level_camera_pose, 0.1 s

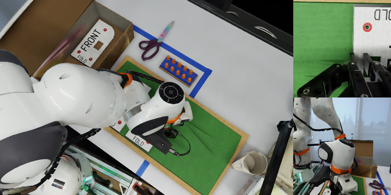R -3 1012 154, -11 98 -16, -81 1 58, 19. Camera 1051, -5 96 28, 100 5 0
R499753288489598484419501558019

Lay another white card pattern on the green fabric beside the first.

R499753288489598485419500558000
